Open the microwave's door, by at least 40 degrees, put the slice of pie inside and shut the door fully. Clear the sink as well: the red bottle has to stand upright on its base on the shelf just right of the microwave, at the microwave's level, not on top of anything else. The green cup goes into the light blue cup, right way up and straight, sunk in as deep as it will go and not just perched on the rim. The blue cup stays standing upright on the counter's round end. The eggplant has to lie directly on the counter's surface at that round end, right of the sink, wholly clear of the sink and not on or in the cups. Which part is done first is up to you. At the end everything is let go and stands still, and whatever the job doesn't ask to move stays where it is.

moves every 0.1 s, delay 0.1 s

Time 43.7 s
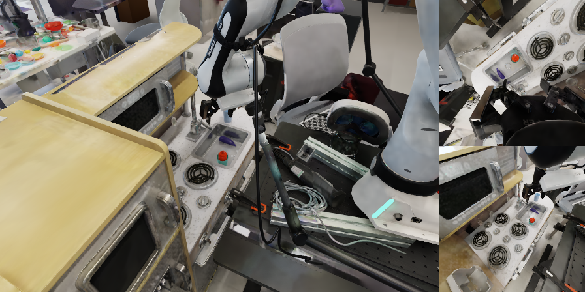C544 R502650437493599510411498454087e551500371

R507567498490515495500
R505555498491513496500
R503538496492510498500
R501525494493508499500
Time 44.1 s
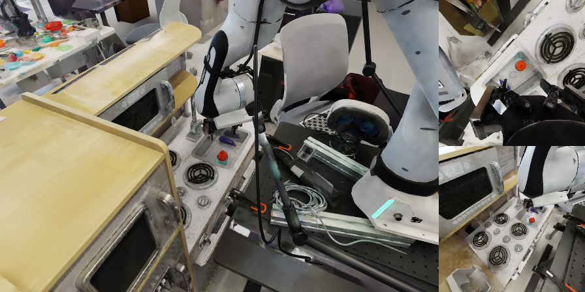C544 R505671439499600506406501465087e542515378

R501513492494506500500
R500505490494505500500
R501500489494504500500
R502499488494504500500
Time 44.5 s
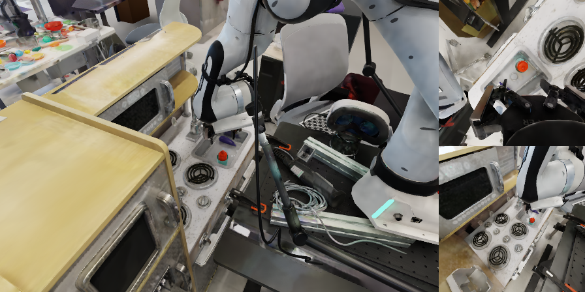C544 R504676440500600505405502468087e540520380

R503499488495504500500
R504499488495504500500
R504498490495503500500
R503497493497502500500
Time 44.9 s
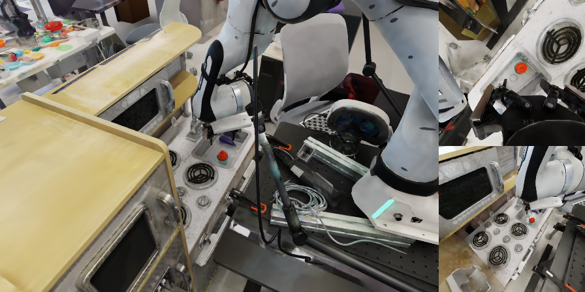C544 R504677439500600502404501470087e540520380

R502495496
R500494497
R501495497
R502497497
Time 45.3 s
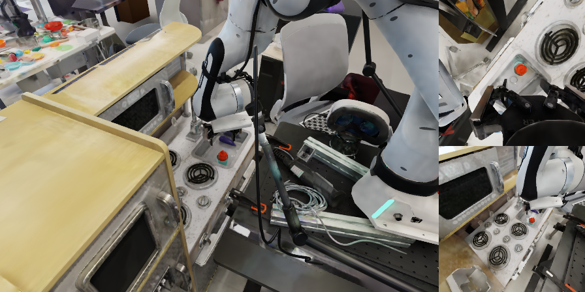C544 R504676438500600500404500472087e540520381

R504498498
R504500498
R503500499
hold
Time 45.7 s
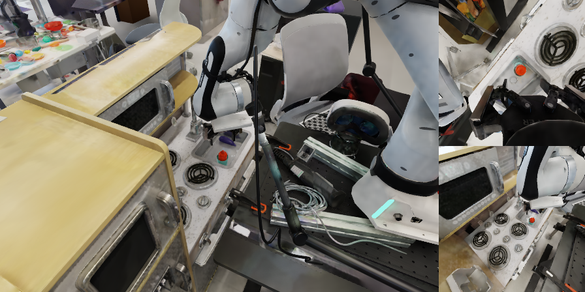C544 R505676437500600500404500472087e541519381

hold
hold
hold
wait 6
R499502501500499500484
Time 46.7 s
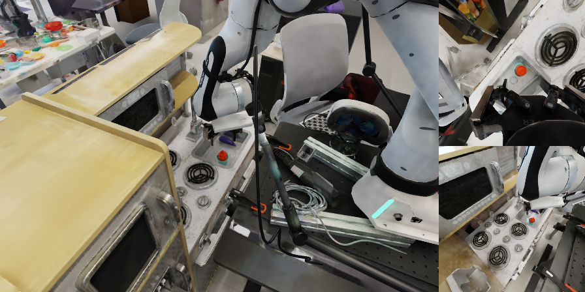C544 R505676437500600500404500472087e541519381

R499504501500499500484
R499507501500500500487
R498510501
R497521501
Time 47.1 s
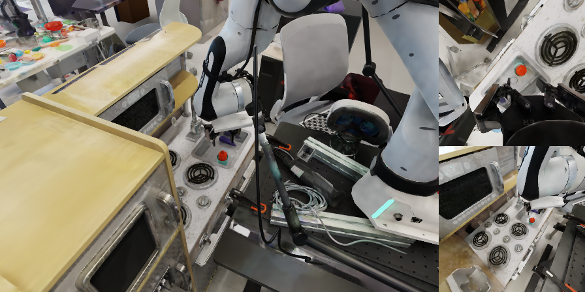C544 R505676437500600500404500472070e541519381

R497532501
R497542503
R496549505
R495550507
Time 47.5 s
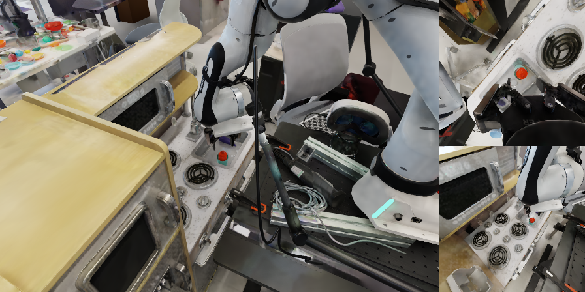C544 R505681435501600500404501471070e540522382

R494548508
R493540508
R493532507
R493522507
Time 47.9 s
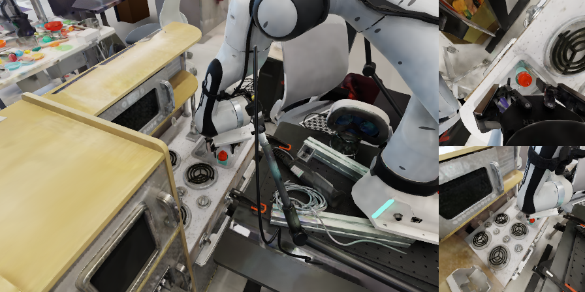C544 R506691436502600500404502471070e537530385

R493516506
R494512506
R495510505
R496510504
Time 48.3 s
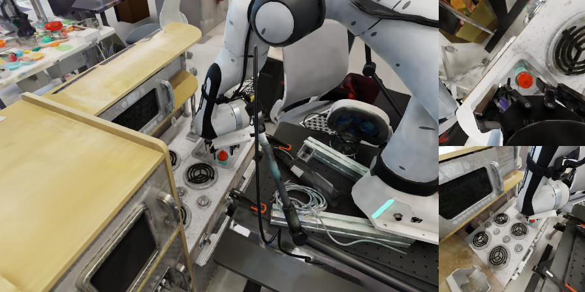C544 R505693436502600500404502471070e537533385

R496511504
R497510503
R498508503
R498505502
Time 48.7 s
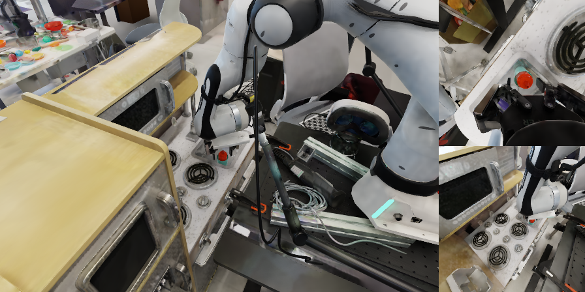C544 R504695437501600500404501473070e537535386

R499501501
hold
R500498499
R500498499
